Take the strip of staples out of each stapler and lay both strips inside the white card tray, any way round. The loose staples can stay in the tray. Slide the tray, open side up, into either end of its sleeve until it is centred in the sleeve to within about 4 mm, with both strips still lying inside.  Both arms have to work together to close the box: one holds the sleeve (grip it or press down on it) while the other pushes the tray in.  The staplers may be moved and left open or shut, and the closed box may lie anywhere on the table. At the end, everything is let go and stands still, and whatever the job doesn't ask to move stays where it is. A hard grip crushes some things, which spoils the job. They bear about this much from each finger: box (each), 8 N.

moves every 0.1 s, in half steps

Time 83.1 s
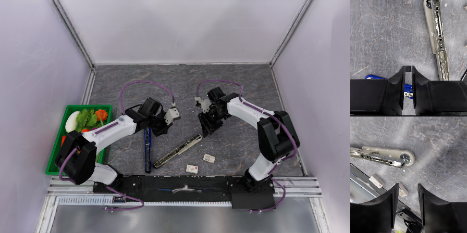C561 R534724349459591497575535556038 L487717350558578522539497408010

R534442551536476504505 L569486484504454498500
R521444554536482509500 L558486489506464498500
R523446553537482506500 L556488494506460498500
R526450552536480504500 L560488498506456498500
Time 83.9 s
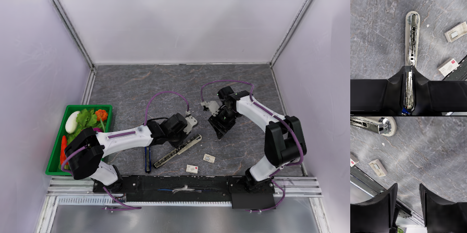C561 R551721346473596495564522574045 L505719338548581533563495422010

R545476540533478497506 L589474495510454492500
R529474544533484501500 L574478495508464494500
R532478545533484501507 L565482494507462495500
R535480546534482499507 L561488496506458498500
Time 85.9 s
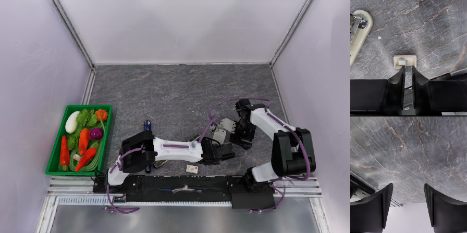C561 R581729338500600492532507595061 L538728322525584548593493465010

R484498570524506511500 L508496514512496503500
R482490575529508512500 L508490514512498502500
R483486577531508513500 L506486515513498501500
R482484575531508513500 L506484515513498499500
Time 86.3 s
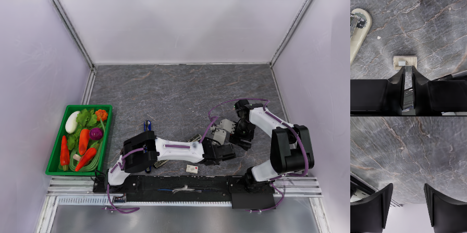C561 R581730338501600491531509595061 L538729322524584548593494465010

R482484575531508513500 L506484515513498499500
R482484575531508513500 L506484515513498499500
R484486570529508512500 L507484512511498500500
R485488558524506510500 L508488508509498501500
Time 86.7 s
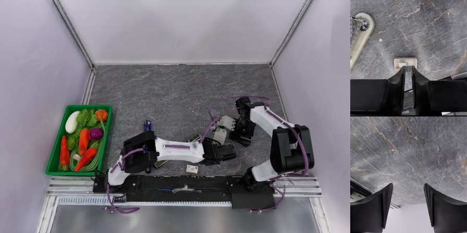C561 R580729343499600497532503595061 L539727323524582552594495466010

R487494540516504508500 L504492505
R489498524511504506500 L497502503
R492500512506502504500 L492508501
R495500504 L494508500
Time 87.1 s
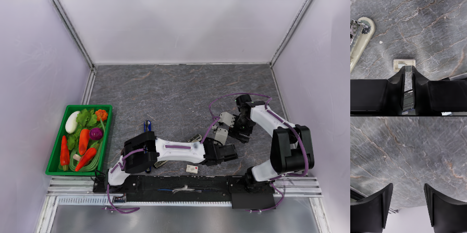C561 R579728347496600503534498594062 L540726324523581554594496466010

L496504500
hold
R500500496
R500500496
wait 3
R501500497
R503500497
R503500497 L502504495497502499500
R503500497 L504508490
L504506490
L503506492
R500500496 L503506492
R501502497 L503506492
L503514492498504501500
L503522492497502503500
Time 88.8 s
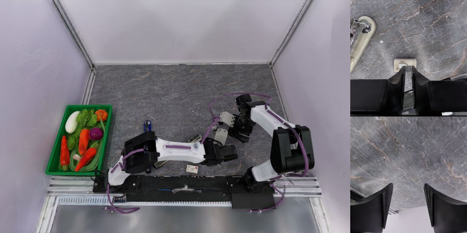C561 R579728347495600504534498594062 L539727323522581554594497466010

L503528492498502505500
L503530492498502505500
L505522491
L508514492498502501500
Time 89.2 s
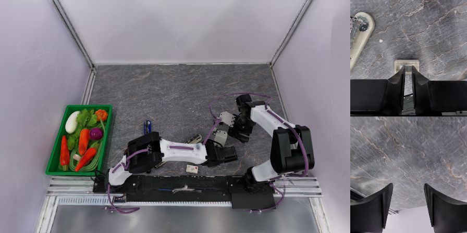C561 R579728347495600504534498594062 L538731323519582553594500466010

L510512493
L510514493498502501500
L512510493
L512504493
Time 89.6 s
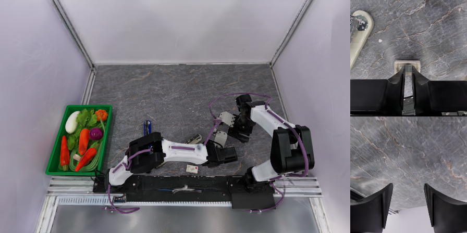C561 R579728347496600504534498594062 L538733323518583553594502466010

L512500493
L512500493
L512500493499502498514
L512500493499502498507
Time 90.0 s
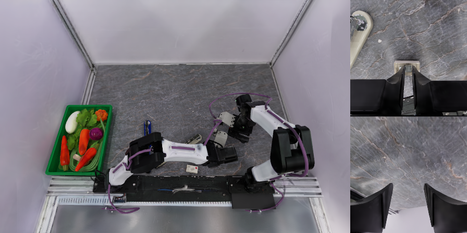C561 R579728347496600504534498594062 L539733323518583553594501466016

L510500493
L507498495
L506496498
L504496500
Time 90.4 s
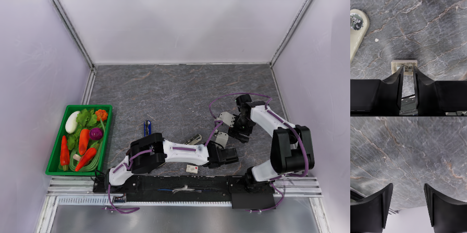C561 R579728347496600504534498594062 L539734322518583553594501465017

L503496501
hold
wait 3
L500500500500500500495
L500502500500500500495
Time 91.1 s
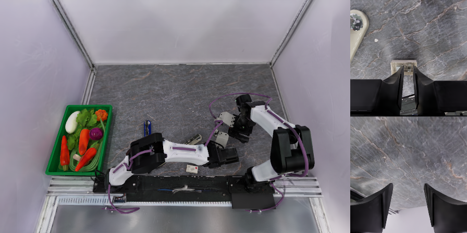C561 R579728347496600504534498594062 L540733322519583553594501465014

L500502500500500500492
L500502500500500500494
L500502500500500500495
L501500502500500500495
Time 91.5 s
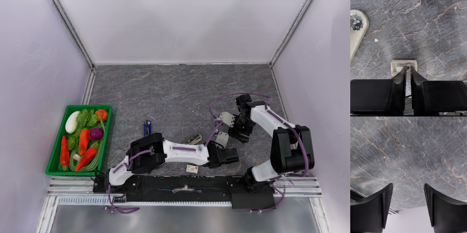C561 R579728347496600504534498594062 L540733322519583553594501465005

L496500502500500500495
L493500503
L493500503500500500505
L493500503
L491500504
